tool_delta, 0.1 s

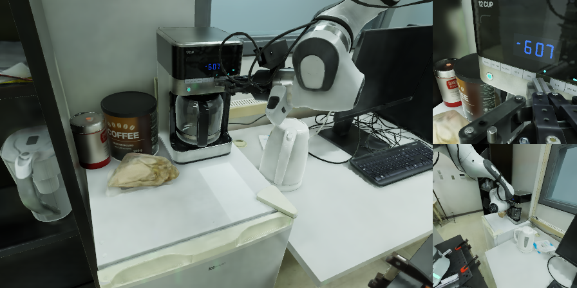R 26 265 717, -82 21 54, 55 0 83, 0. Camera 657, 4 54 84, 100 -7 0

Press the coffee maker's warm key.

R494496473500500500499
